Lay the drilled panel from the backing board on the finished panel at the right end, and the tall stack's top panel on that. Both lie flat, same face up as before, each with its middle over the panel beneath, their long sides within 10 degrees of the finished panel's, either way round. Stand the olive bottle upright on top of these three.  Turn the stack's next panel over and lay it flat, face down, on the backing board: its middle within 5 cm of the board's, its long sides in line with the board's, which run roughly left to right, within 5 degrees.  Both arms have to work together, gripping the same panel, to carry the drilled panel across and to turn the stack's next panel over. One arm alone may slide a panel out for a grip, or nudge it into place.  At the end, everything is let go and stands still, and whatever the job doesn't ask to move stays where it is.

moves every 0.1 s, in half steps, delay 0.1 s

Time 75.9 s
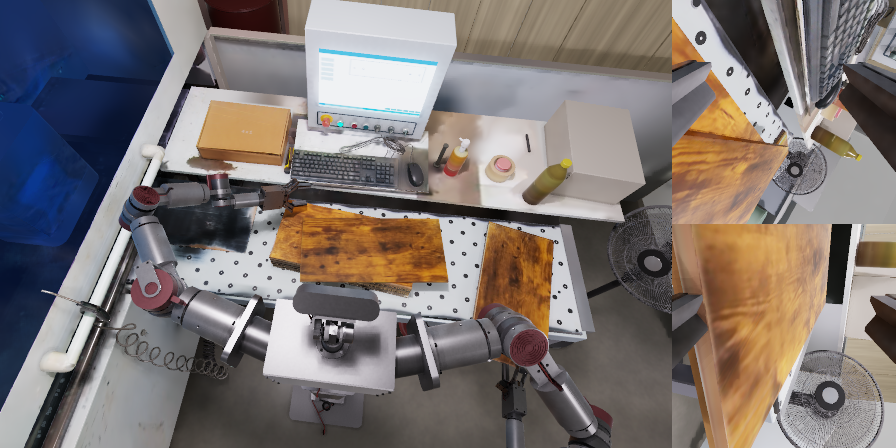C563 R658826292531530590510405529084e646740227 L476800440580545540523416549066e364718381

R494476477 L467492437527538473500
R490476463494496515500 L451490417528540475500
R492480467489494527500 L441492400524542477500
R500482480482494542500 L433488396520540480500
R501482494480494554500 L427488395516538482500
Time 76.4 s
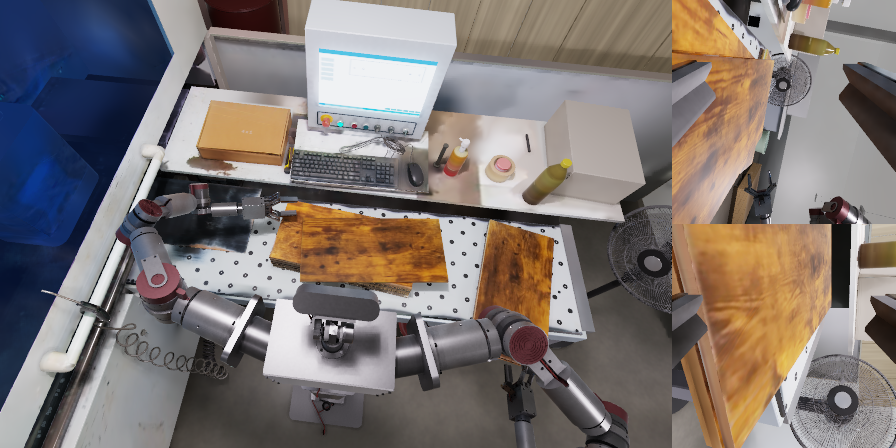C563 R658820291524537589524408532084e654729230 L465795421599512512511402515066e360732377

R505474508476494559500 L427486401515534486500
R504466518474496559500 L430486405513532489500
R504460538472498557495e579396637 L440486426509526491500
R503456552472498555495 L452490441508520495500
R500458572467500554494 L470494463506512497500
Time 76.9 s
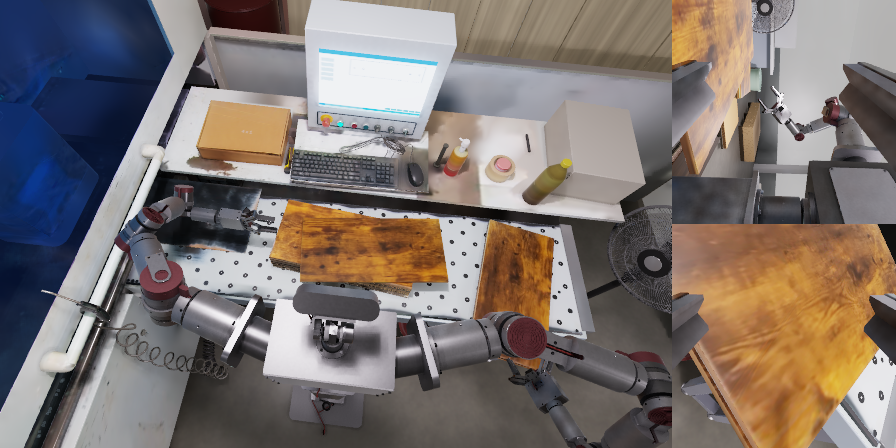C563 R658811297497560580568443546082e674705257 L448791397599501484501400501067e359739375

R495460591465502554500 L482496478502508498500
R489468606465502548500 L491498491
R484476616466500540500
R476488619467500534500
R471496622469500527500
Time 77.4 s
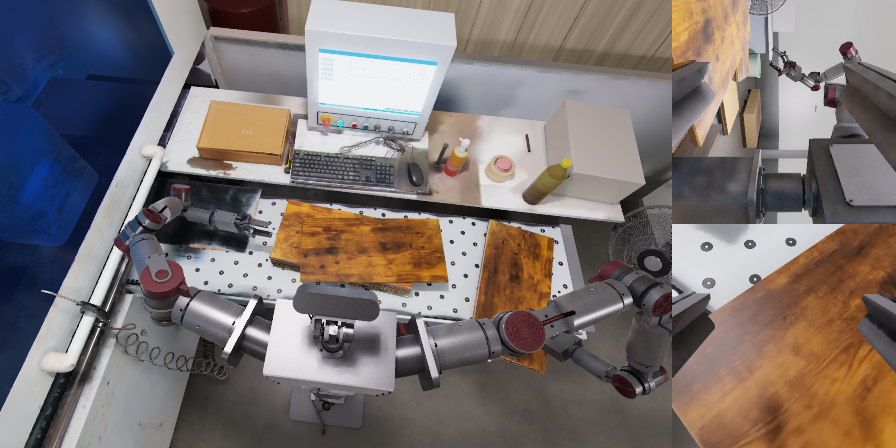C563 R657802324470573562587494548078e676691309 L444790394598500479500400499067e358739375

R462502621470500521494
R458506619472500517494e394478624
R452512618473502515495e395472591
R448512622479502512500
R444516619481502508500
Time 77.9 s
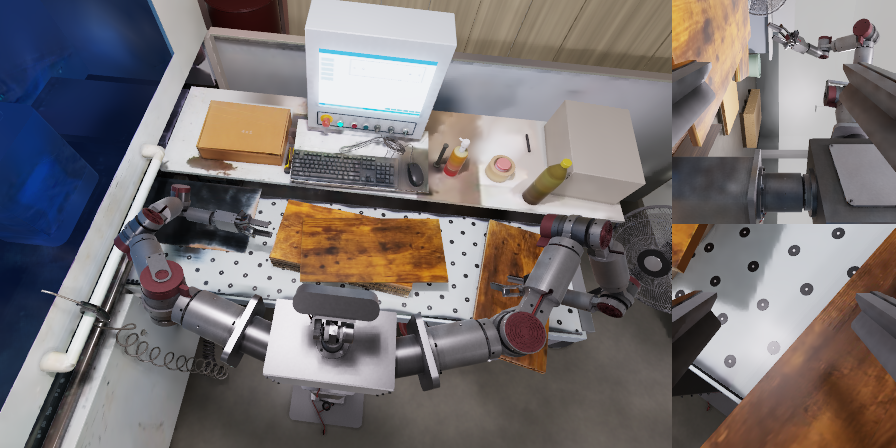C563 R646802355458579545589526538073e652687345 L444790394598500479500400499067e358739375

R439518613481502506500
R433518608481504506500e408492540
R428520604483504506500e419492529
R425514606488506503500
R420514601490506503500
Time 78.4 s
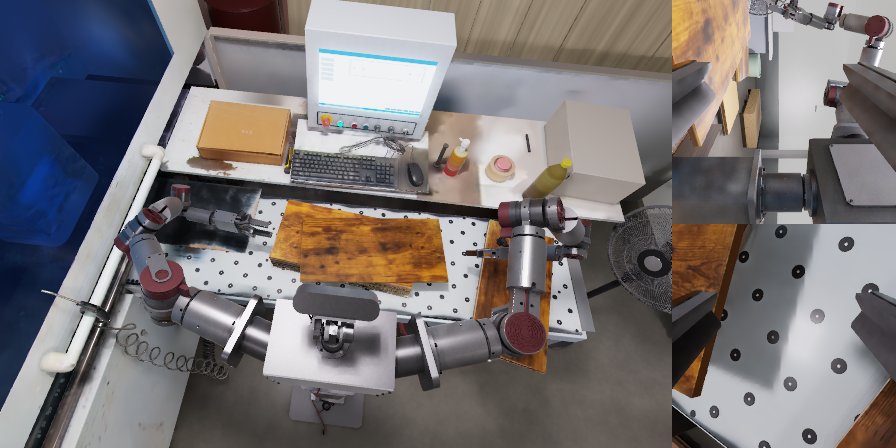C563 R629806384454581535588540525072e628687357 L444790394598500479500400499067e358739375

R416512597490508503500
R413512594490508503500
R407508590494508503500e440500504
R405504586498510504500e448496499
R403494587501512506500
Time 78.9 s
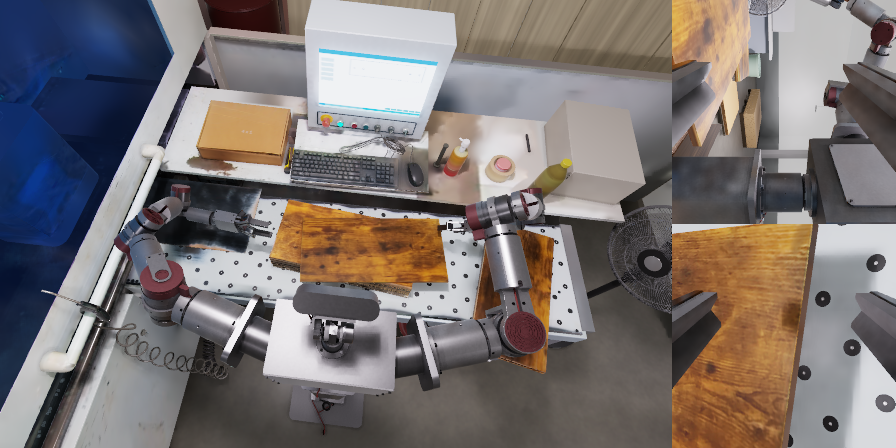C563 R607808409453582533588546512072e609689362 L444790394598500479500400499067e358739375

R400494583501512506500
R405492572502510504500
R412490564502510504500
R435490547504508504500e479494494
R453492533504504504500e493492495
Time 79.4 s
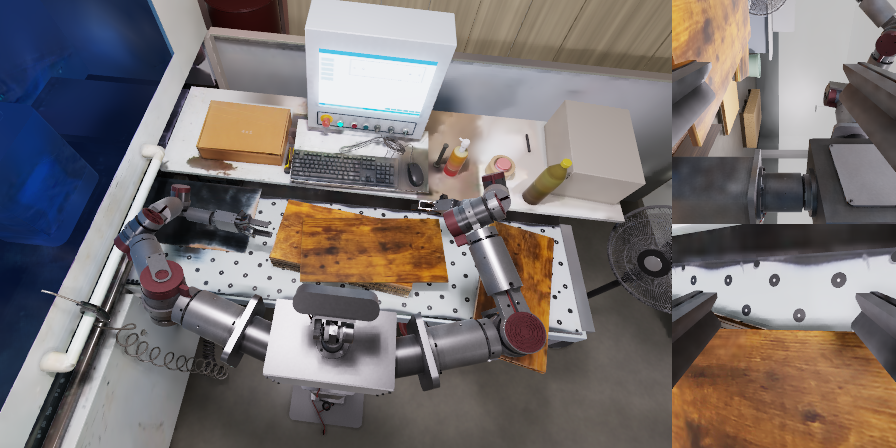C563 R582805428451578539586552503072e596690361 L444790394598500479500400499067e358739375

R474492523
R486496516
R497500508
R502502504
R504500504
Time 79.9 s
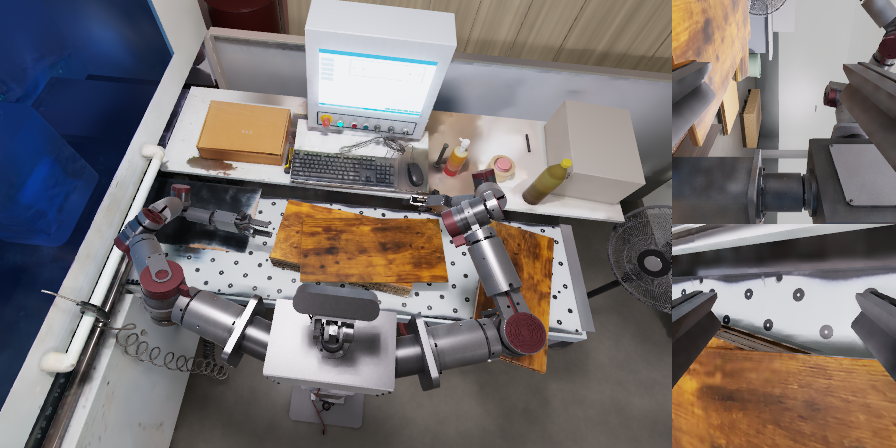C563 R576804431450577541584554502072e594689360 L444790394598500479500400499067e358739375

R504500502
R504502504
R502502502
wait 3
R510508503500502500500
R519514504
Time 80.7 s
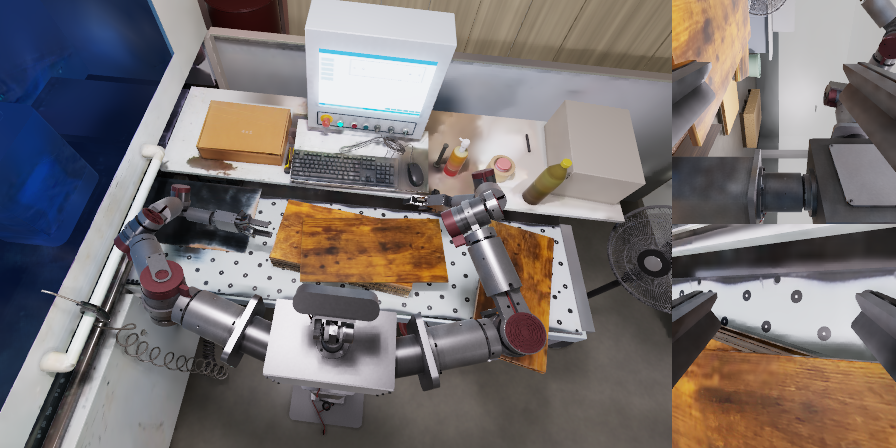C563 R577804432451577541585553502072e595689361 L444790394598500479500400499067e358739375

R525522505
R529526507500502500500
R523534504
R514536501
R505532493
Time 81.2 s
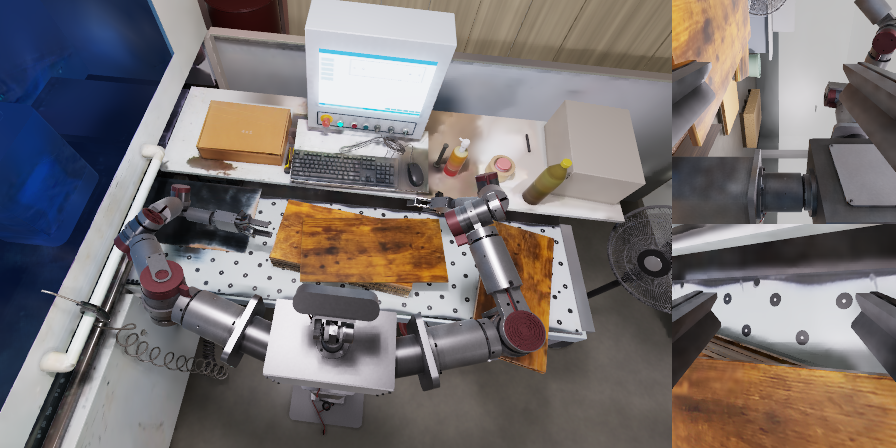C563 R582810433452577542585553501072e598694363 L444790394598500479500400499067e358739375

R503528490
R502516484
R502508480
R503502476500504502500
R505498475e519480494
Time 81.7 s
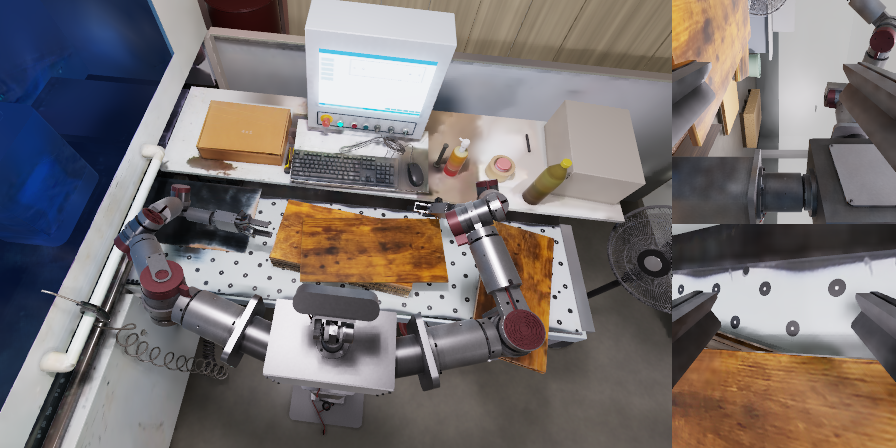C563 R583815430452577542585553502072e600696364 L444790394598500479500400499067e358739375

R511498473498508502500e523478494
R517498470498510502500
R522496461500512502500
R525496453500516502500
R528498443498522504500
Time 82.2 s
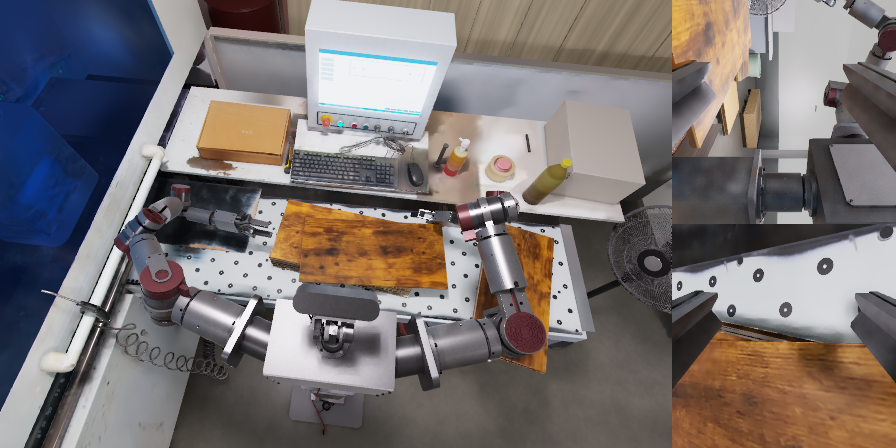C563 R586814423453576545585553498072e605691362 L444790394598500479500400499067e358739375

R531498434498522502500
R531496430497522508500
R527494431498520516500e583496487
R522494443499516524500e599514490
R518490458499512530500
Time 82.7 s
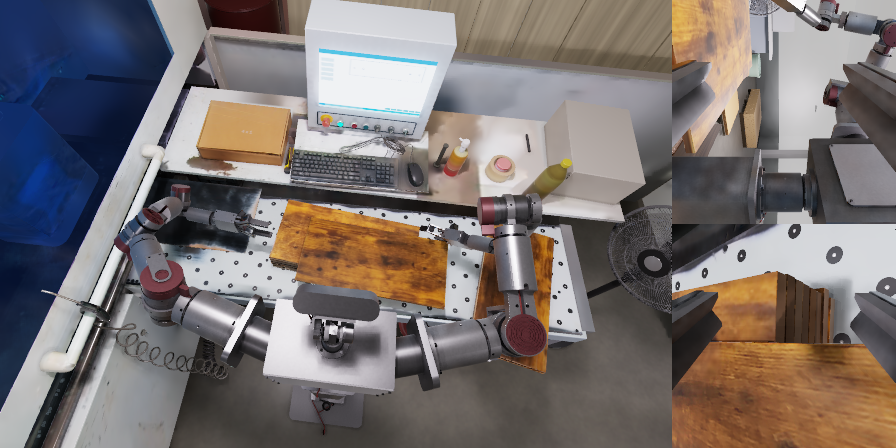C563 R593814405455573552578560484072e619687359 L444790394598500479500400499067e358739375

R516496462501506524500
R516498464500506518500
R515498488499504510500
R513496511
R508476515
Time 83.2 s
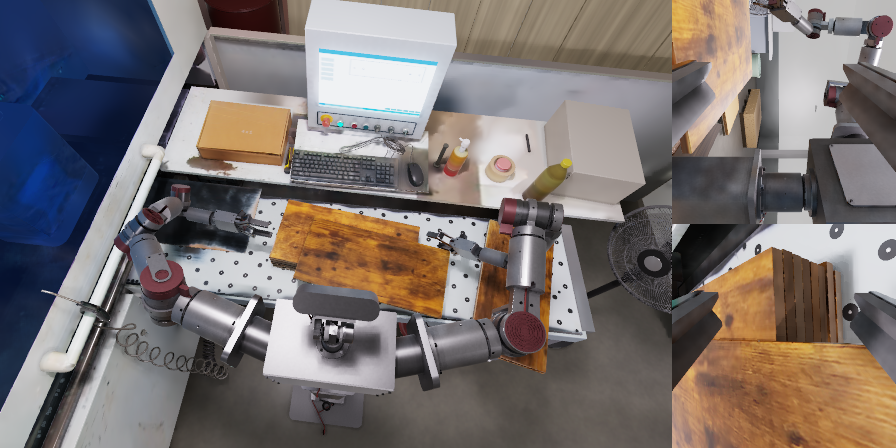C563 R597812398447565555566572479071e633692357 L444790394598500479500400499067e358739375

R503458512
R503442508504496498500e507442469
R504434502508490497500e514438462
R511436487522474496500
R515446470534458494500
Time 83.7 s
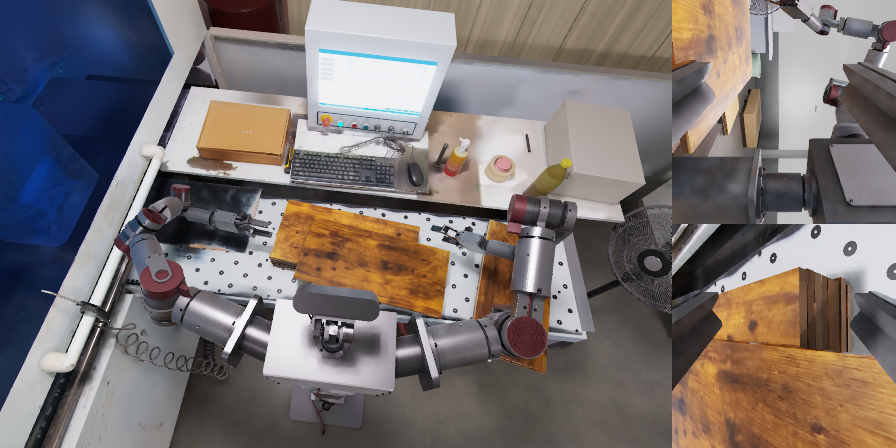C563 R598800399444563554569571487071e635683352 L444790394598500479500400499067e358739375

R521458452537456492495
R524466441541456492495
R523478435545458491493e584526457
R525488431547460489495e586532453
R525496431547464489494
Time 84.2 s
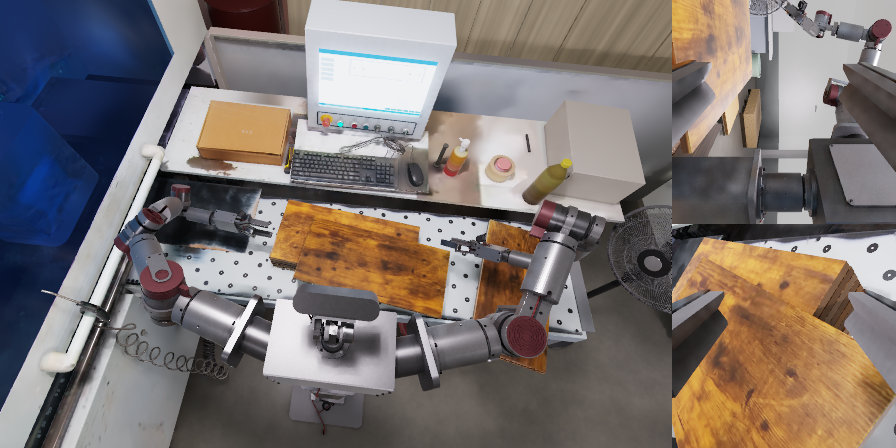C563 R602791385428550548569558543065e650686344 L444790394598500479500400499067e358739375

R525504431547466489500
R523512431549468489494
R521516433551468487500
R522522439551470487494e553552448
R520526444551472487500e547554451
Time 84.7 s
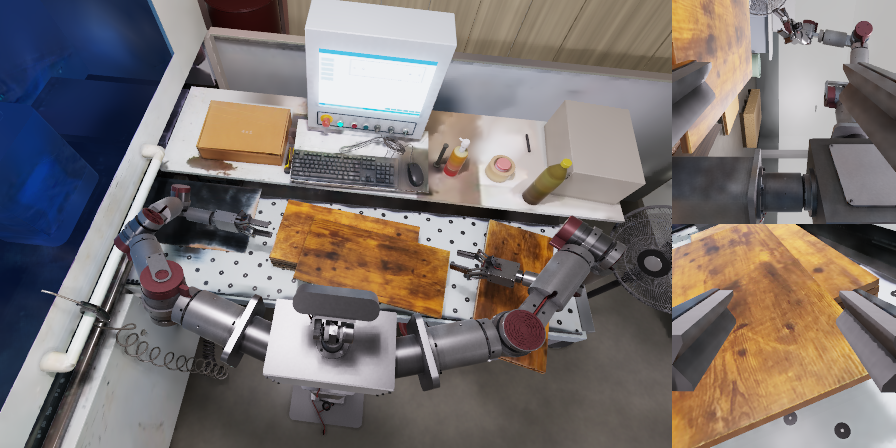C563 R607793368418537543552518584058e665698335 L444790394598500479500400499067e358739375

R521528452553474484494
R517530454553476484500
R514532460553476484495
R512534463553476484500
R511536469553478484500
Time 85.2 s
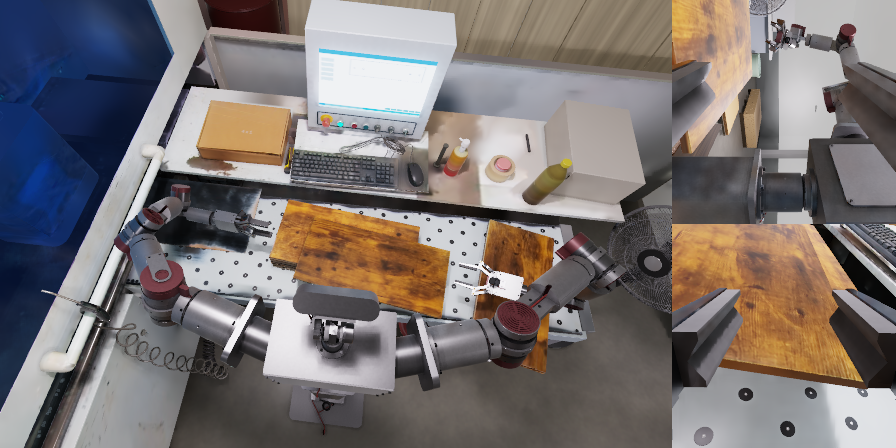C563 R610799357412529538527464589051e672713328 L444790394598500479500400499067e358739375

R509536473553478484500
R504536479555478486500
R500536484555480486500
R499536486555482486500
R499536490557482486500
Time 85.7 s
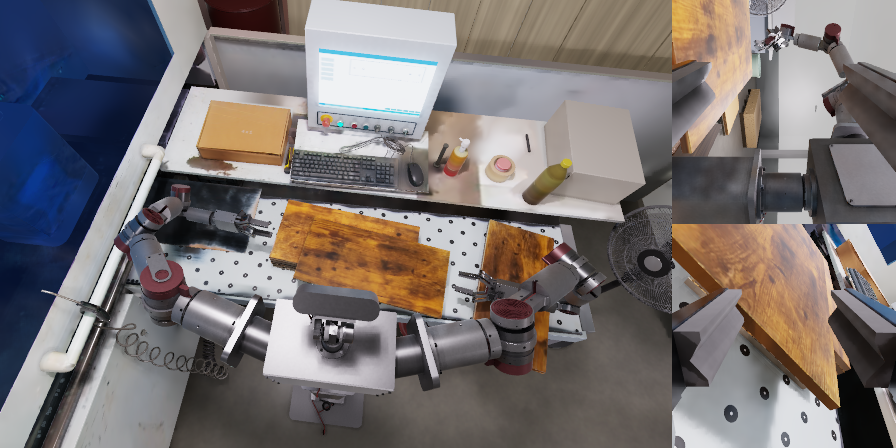C563 R612807353409523534505423564050e671727328 L444790394598500479500400499067e358739375

R497536492555482488500
R495536492553484488500
R495532492545488491500
R495526492536492494500
R497518494522494496500
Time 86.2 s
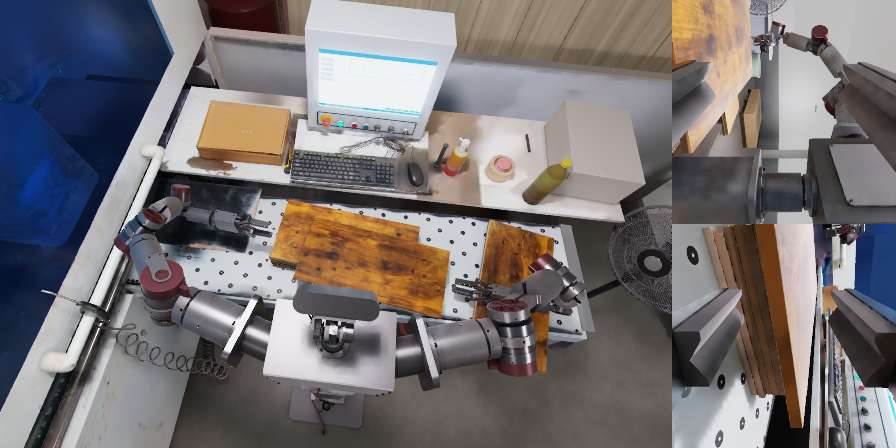C563 R611815352406518530487402518050e668742327 L444790394598500479500400499067e358739375

R498512496512498497500
R498506498506500499500
hold
hold
hold
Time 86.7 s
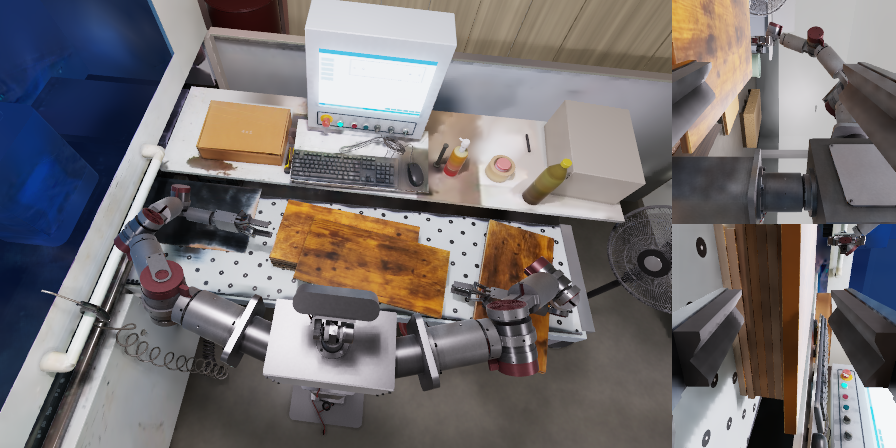C563 R611818351406516530485401505050e666747326 L444790394598500479500400499067e358739375

hold
R491502509502498502500
R482504518502498504500
R456502521503498510500
R434500521503496514500
R420498523503496514500
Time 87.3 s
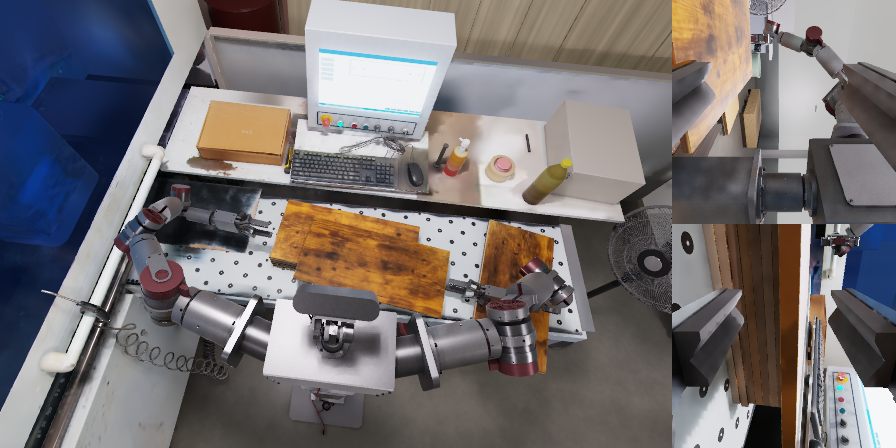C563 R605818354405511529489401504050e663750327 L444790394598500479500400499067e358739375

R414498523505496514500
R420496523503496512495
R428498520503498510495
R449498513503498506493
R465498508
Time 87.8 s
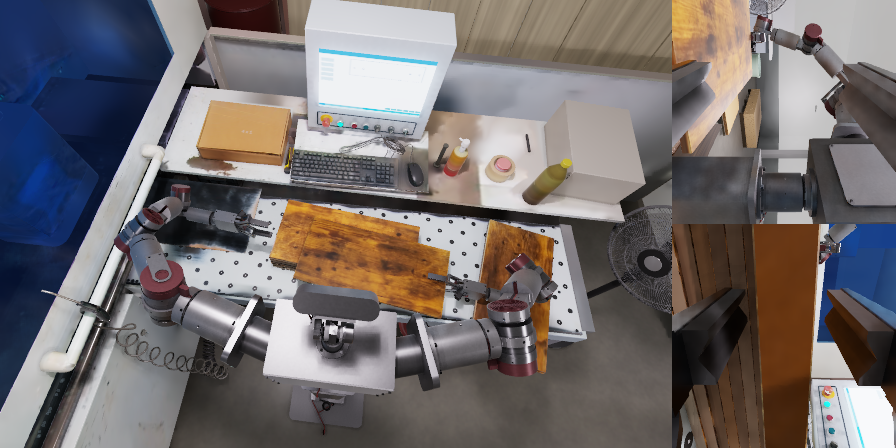C563 R586818360404501526499400500045e656756332 L444790394598500479500400499067e358739375

R482500504500500502460
R494500503500500500460
R500500500500500500470
R500498500500500500489
R500500500500500500489
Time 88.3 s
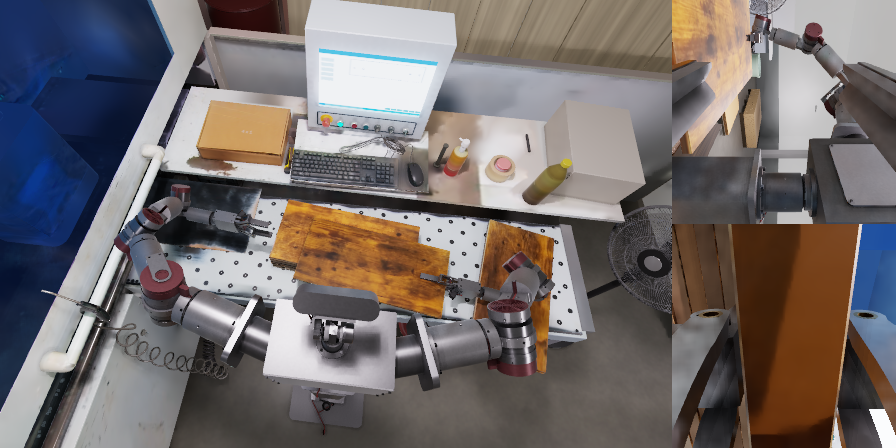C563 R582818360403500526500400500012e655756333 L444790394598500479500400499067e358739375

R500500502500500500489
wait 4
R500492500
R500484500
R500464502500500502490
R498446502502500504490
R498428502
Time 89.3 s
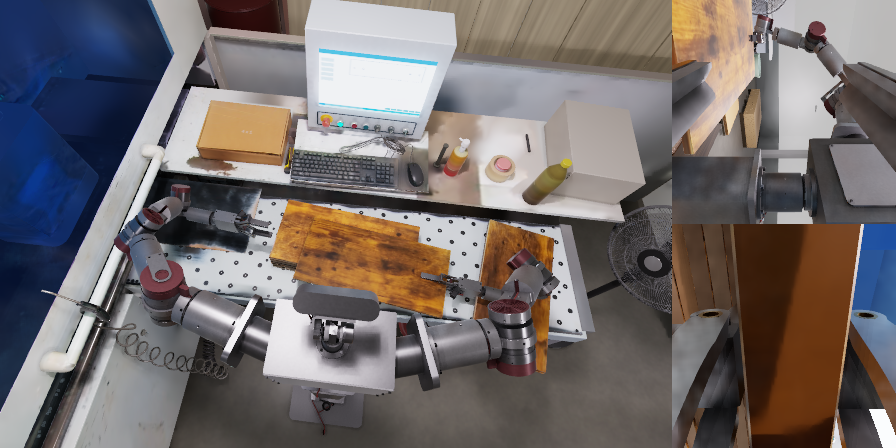C563 R582815360403501526499400501013e657751335 L444790394598500479500400499067e358739375

R496420504503500506487
R491408511503498508485
R484400516503494508483
R470416521505494514480
R456438525510494517480
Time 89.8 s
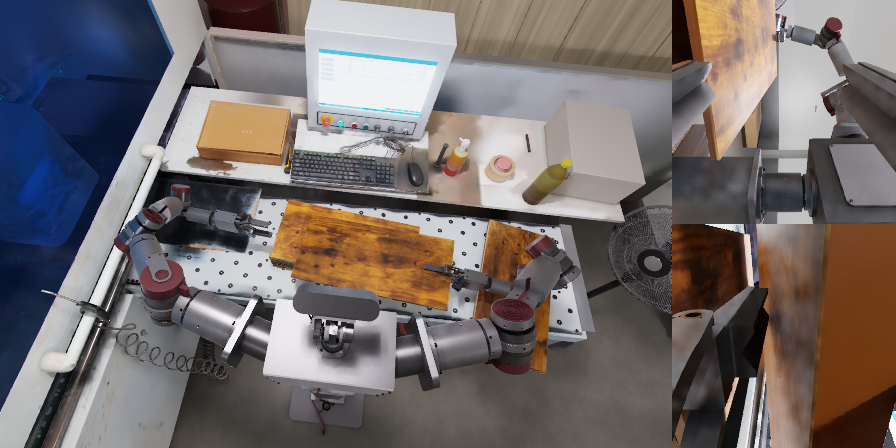C563 R580795362403496524504400501021e662736338 L444790394598500479500400499067e358739375

R458472519505494514480
R465492512503496510490
R481498506503498506490
R492496501
R498494500
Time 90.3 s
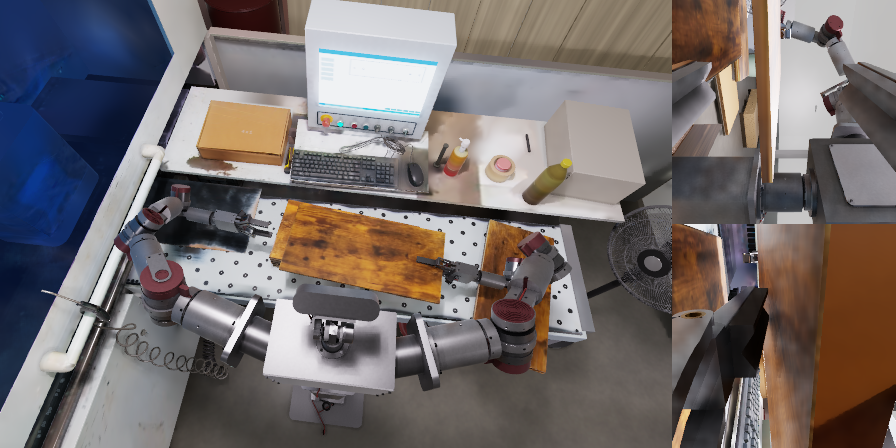C563 R572790366403488521512401498021e659738341 L444790394598500479500400499067e358739375

R498494498
R500494500
hold
hold
hold
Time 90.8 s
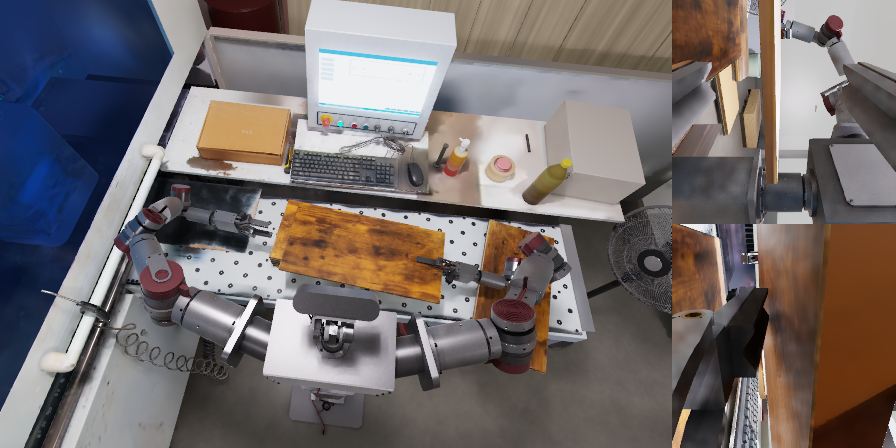C563 R572790365403488520512401498021e659738341 L444790394598500479500400499067e359739375

hold
L512502497
L521504494
L543508489500500502492
L563512487500500504492
L573506486502500502486
L577502484502500500490
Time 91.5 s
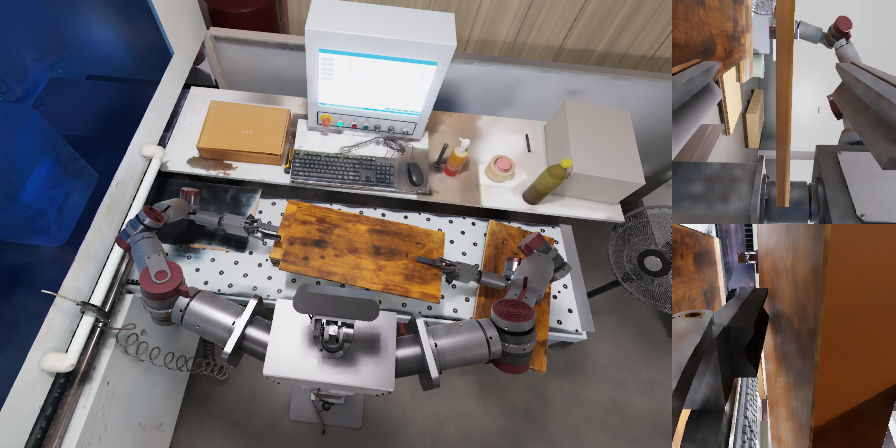C563 R572790365403487520512401498021e659738341 L454793391598502480502400500058e360738376

L573502484500500500487
L567500485500500500492
L549498489500500500492
L533498492
L516498498500500500460
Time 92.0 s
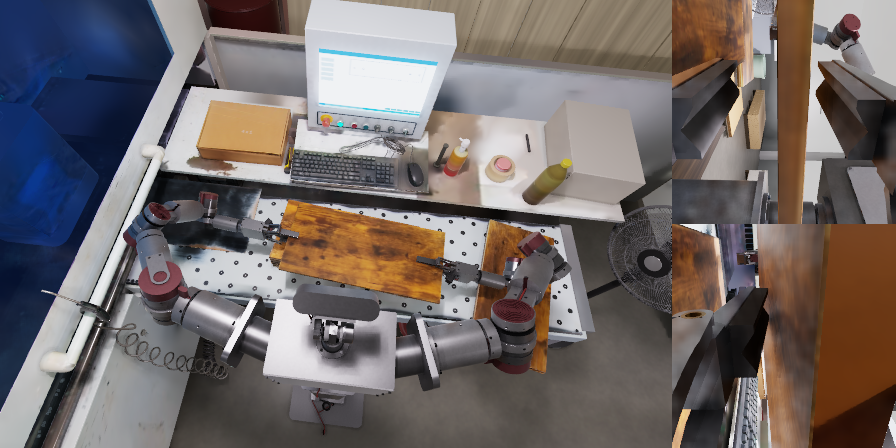C563 R572790365403487520512401498021e659738341 L469794387598503480503400499042e364737378

L504498500500500500460
L500500500500500500471
L500502500500500500486
L500500500500500500486
L500500500500500500486
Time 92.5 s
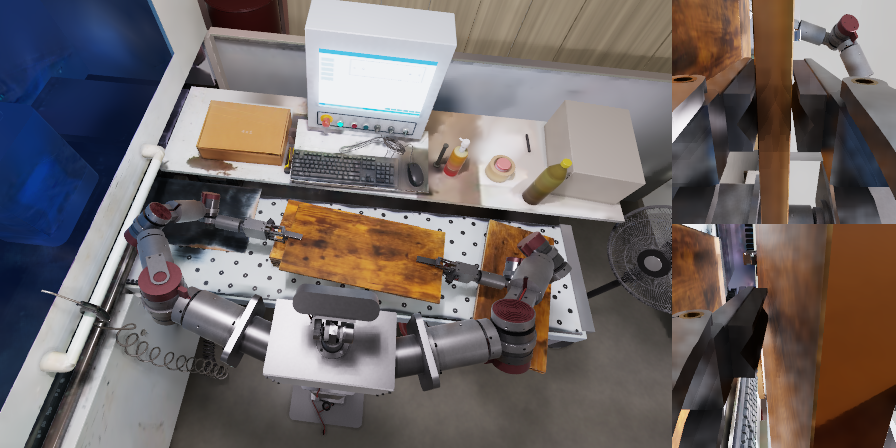C563 R572790366403487520512401497022e659737341 L471793387598502480502400500014e364737378

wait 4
R498498500494500499490 L500498500494500501490
R496496500488500499490 L498496500488500501490
R494492501478500498490 L496492498480500504490
R492490501470498497490 L493488495473500507490
R492486503459498496490 L491482495461500508490
R490484505451496495482 L489478495455498509490
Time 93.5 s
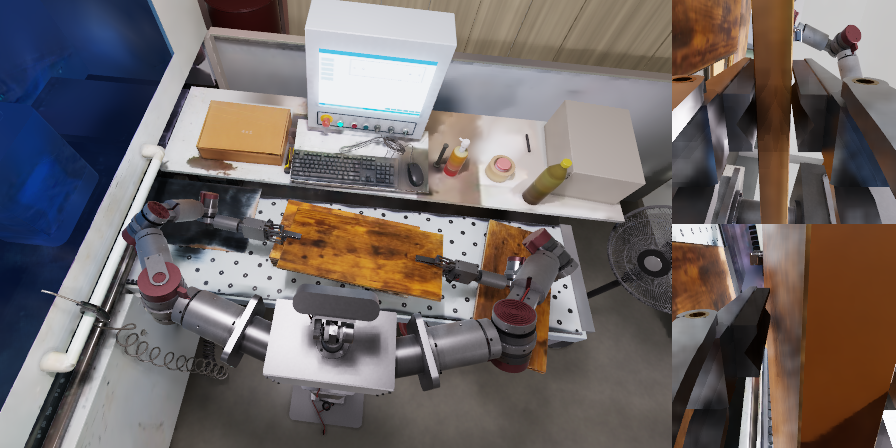C563 R571788365403493522511402518018e660731341 L470791386598502479506402519014e363735378

R488480505447496497484 L487476495451498509490
R486478505446496502485 L485474495447500510490
R488478503444496506487 L488474497447500510490
R488478503445498510487 L488474497445498510490
R488480503445500510488 L485476495445500510490
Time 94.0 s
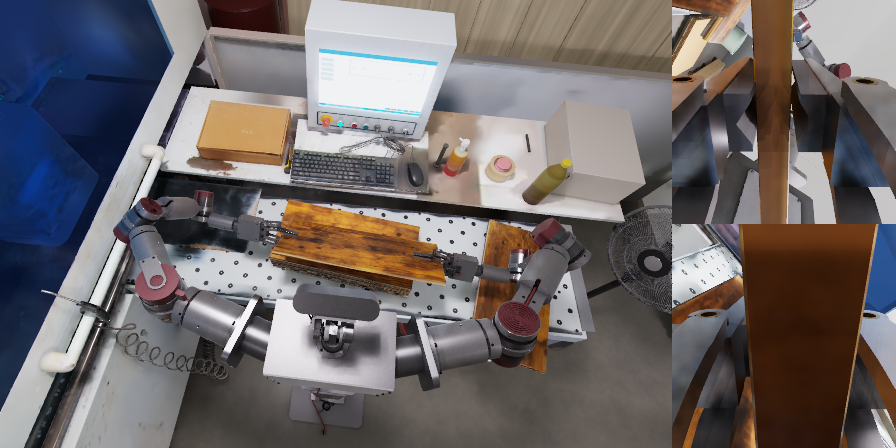C563 R568783366402501520513425565013e660719343 L467785385598501480514425565014e360730378

R488484503445500510490 L486478497445500510490
R486486503445500510490 L488478497445500512490
R486490503445500510490 L488478497445500512490
R488492503445500512490e494492505 L488480499447500512490
R488496503445500512490e494496505 L488482499445500512490
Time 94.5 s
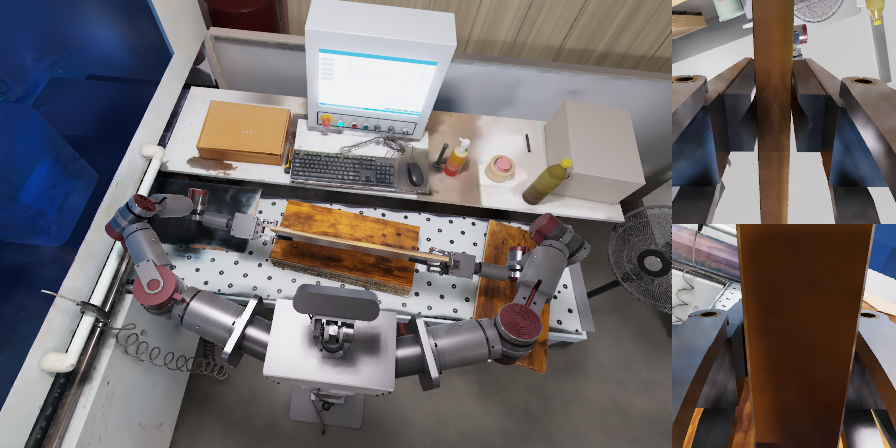C563 R565779366402502520519471594013e658714346 L463780385598501480519471594013e358724378

R488500503445500510490 L488482499445500510490
R488500503445500510490 L488486499445500510490
R488504505445500510490 L488490501445500512490
R488508505445500512490 L490492501445502512490
R488512503443500512490 L490494503445502510490
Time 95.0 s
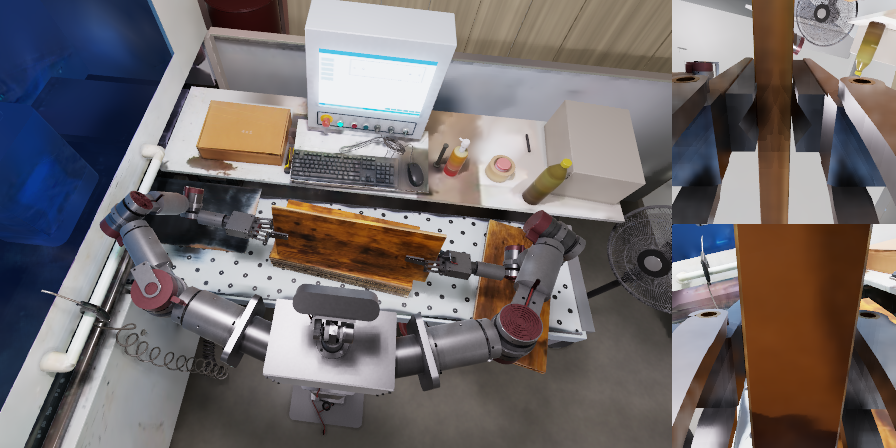C563 R561778366402501520519526595013e655714348 L460778385598501481518526595013e358721378

R488516501443500510490 L490498503445500510490
R488518501443500510490 L490500503445500510490
R488520501443500510490e491516507 L490502503445500510490
R488526501445500510490e492518505 L490508505445502510490
R490528503445500510490 L491510507445502510490
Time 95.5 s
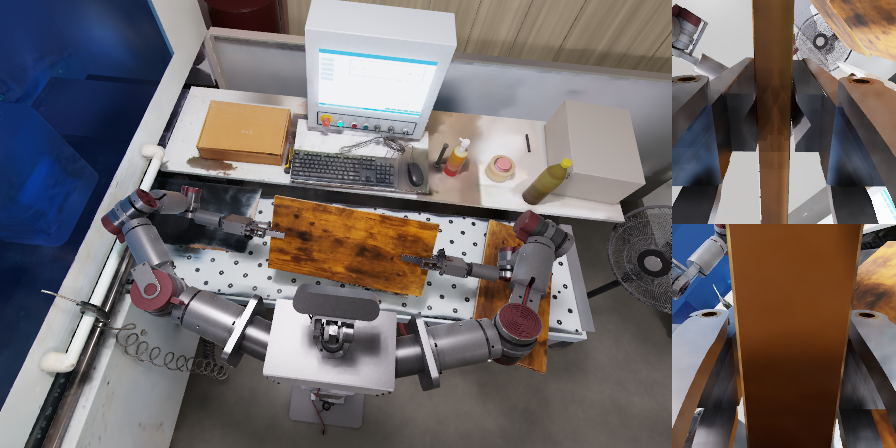C563 R558780366402500520513573567013e651718352 L457780386598502480512574567012e361721380

R490528501445498512490 L493512507445500512490
R490528499445496516490 L493514507445500512490
R490526497450496519490 L493516507449500509490
R489524495454496523490 L493516507453500509490
R493520495464496520490 L492514505462500506490
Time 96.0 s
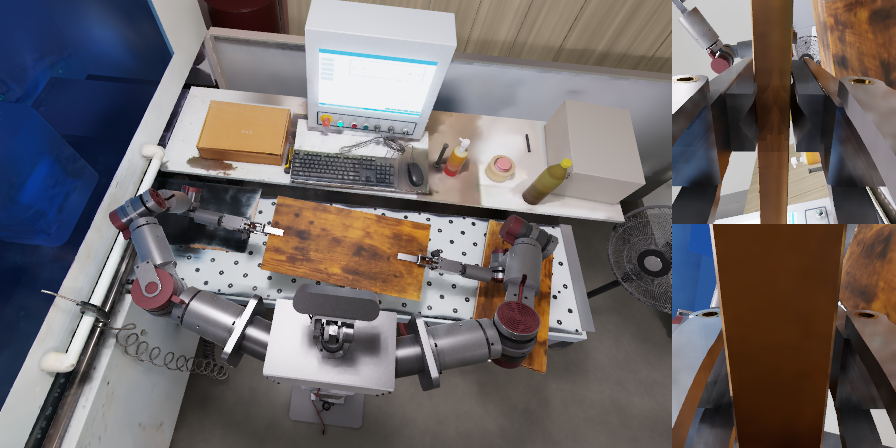C563 R556786368402495520499597523014e646727354 L455784388598502480503598522013e366724382

R494518497471498515487 L494512505470500505490
R496514496481498508485 L498506502478500502490
R498510496488500505484 L498502502488500501490
R500506498494500503484 L500500500494500501514
R500504498 L500498500498500500512
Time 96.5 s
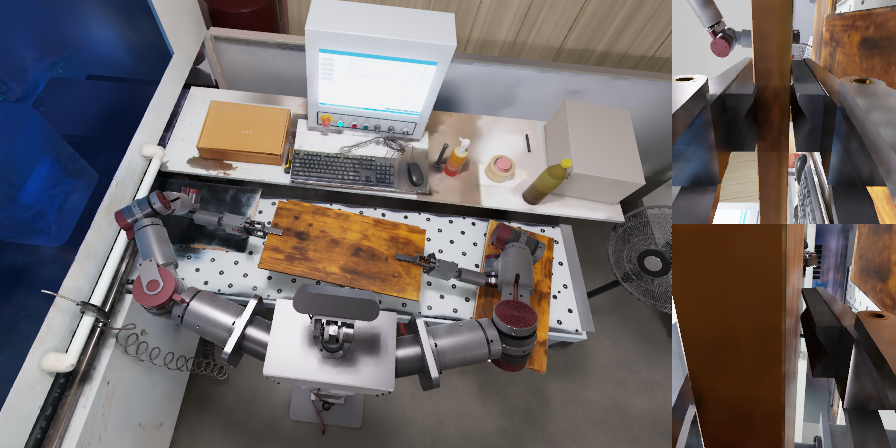C563 R555789368403488521488599503018e643736354 L454786389598501480499600501013e368728383

L500498502500500498510
hold
hold
hold
hold
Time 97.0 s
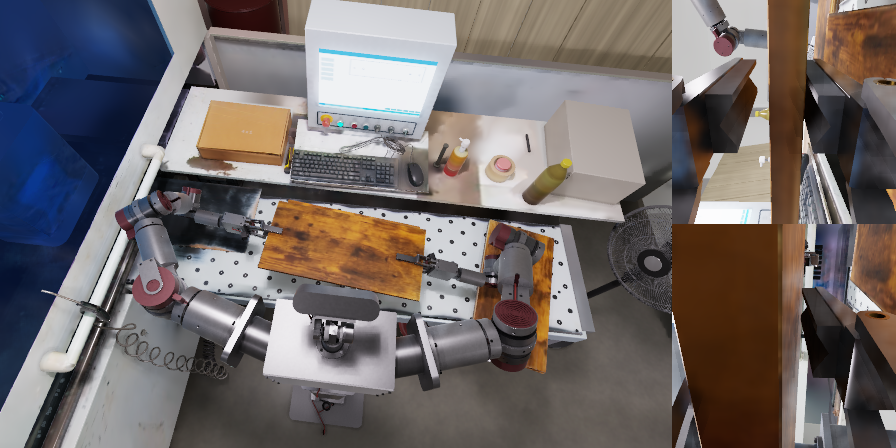C563 R555789368403488521488599503018e643737354 L454786389598500480500600501023e368728383

L500498500500500500521
L500498500500500500521
L500500500500500500514
hold
hold
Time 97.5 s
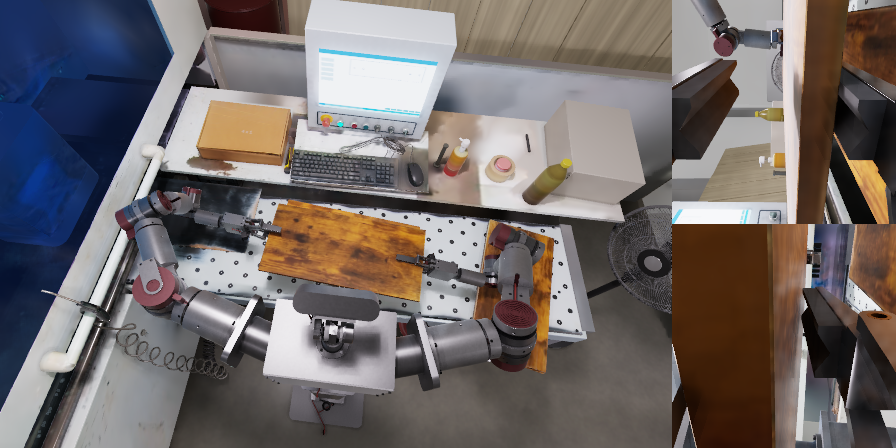C563 R555789367403488520489599503019e643737354 L454786389598500480500600500044e368728383

hold
hold
L500500500500500500521
L500500500500500500521
L500500500500500500514
hold
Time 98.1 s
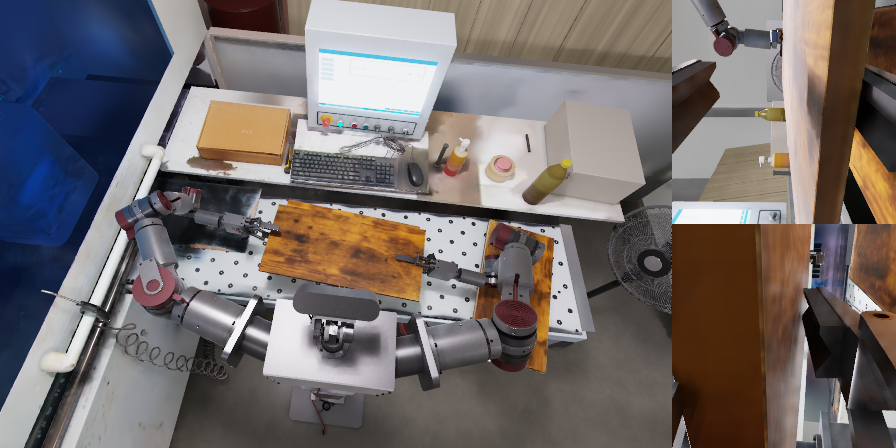C563 R555789368403488520489599503020e643737354 L454786389598500480500600500064e368728383

hold
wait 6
R500502498 L493510495500498500500
R500504496500500496490 L487520489500496500500
R499510492501500494490 L471540477500488496507
R499514490501500492490 L462554466501482494507
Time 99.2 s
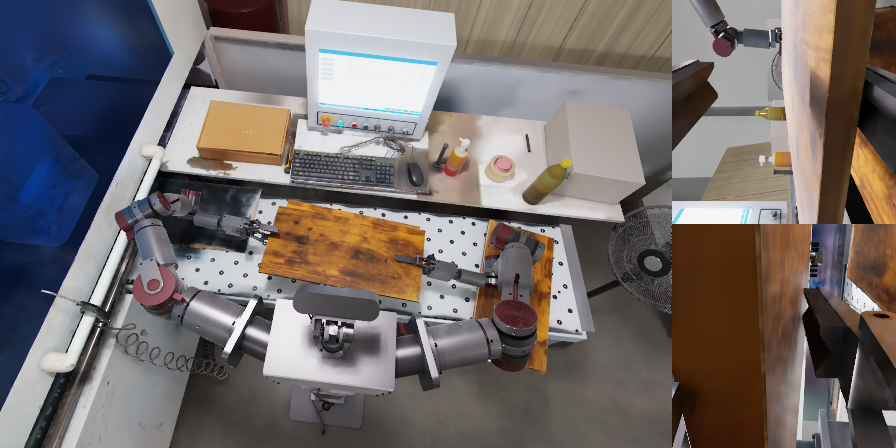C563 R554790367403490520490599503020e643736354 L452788388598499482501600502065e366730381

R492520485501502492490 L450568445497470494505
R486522483501502492490 L445570431495460492500
R478522484499504494490 L446562427491452493500
R472520485500506496490 L452552427489448495500
R464520486500508498490 L465538435490448497500
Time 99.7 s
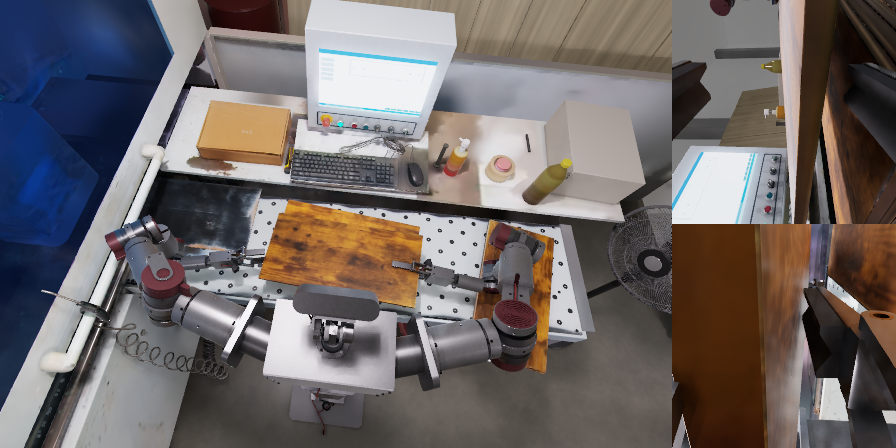C563 R551795363403496522497600504020e643737354 L441802373599492514507600505071e356747370

R461518488500508498490 L476530442490448499500
R451516491498510500490 L489518451488448499500
R445514492498512502490 L498512458488450499500
R437512495498512504490 L507504469490450499500
R431510497498512504490 L514500476490448501500
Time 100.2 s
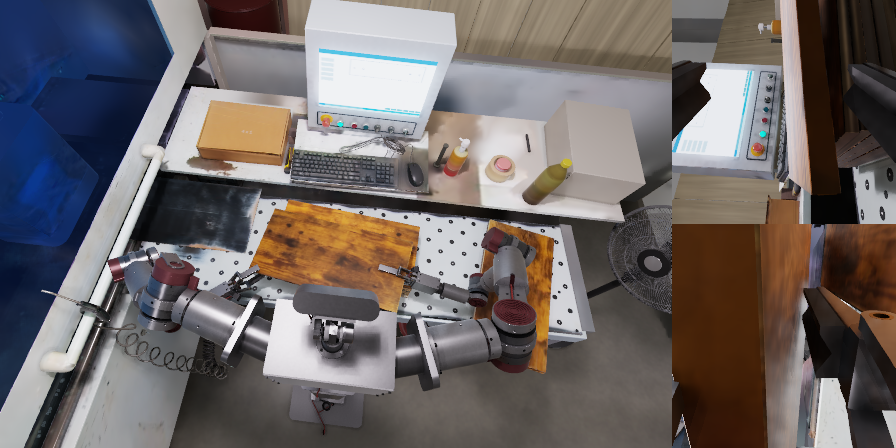C563 R539800362405496532498600506020e639745353 L437806363581493558506600504071e354767352

R422506502499512506490 L515494486490448501500
R416502505497512506490 L513490493492450499500
R409498510497514506490e460552484 L512484499494450501500
R403496514499514506490e454554479 L512482501494448501500
R394492523499516506490 L512480503494450501500e566544405
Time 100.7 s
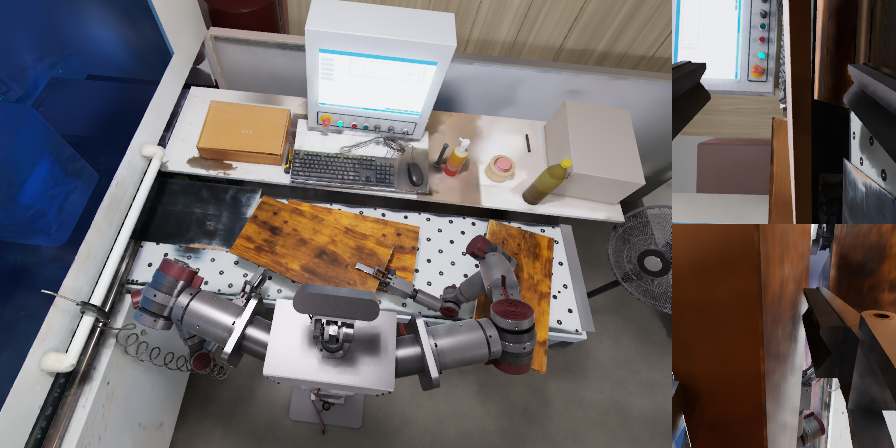C563 R518801365410493544495600506020e628757350 L439803362546497589501600503071e368785334

R384488526497516506490 L512478501494452501500e566534405
R382482528496514504490 L510478495494458501500
R386480528496512504490 L515478492496464500500
R406480524498510504490 L515480490498474498500
R422482520498508504490 L513484489498482498500e532502440
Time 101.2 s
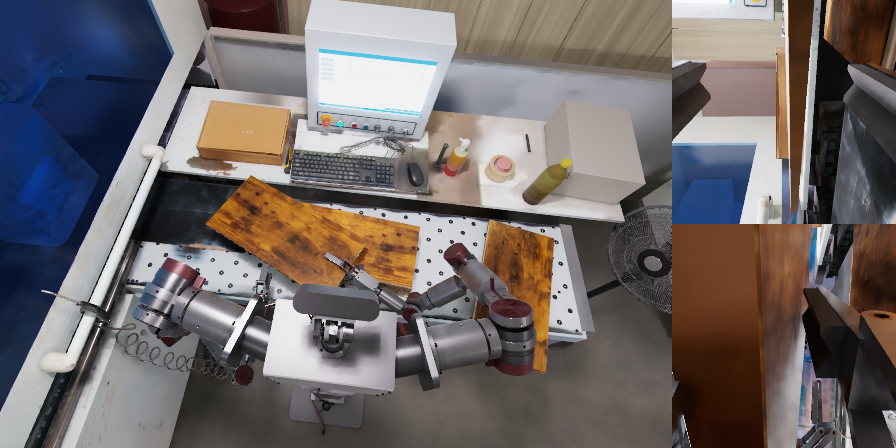C563 R491798373418490556492600506020e610768346 L442797362510500600499600501071e386792316

R447488512 L509490491498490500500e506498443
R466490506 L503496490498494500500
R484494500 L501498494
R494496499e499506494
Re503508494
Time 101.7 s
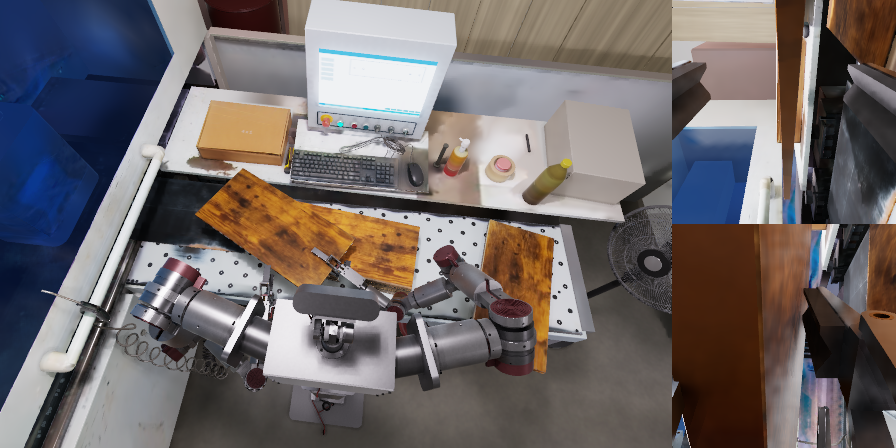C563 R481795376419490558491599506020e602769344 L444795360502500600499600500071e390792307

hold
hold
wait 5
L500502504
L501502508
L500502518500500500490
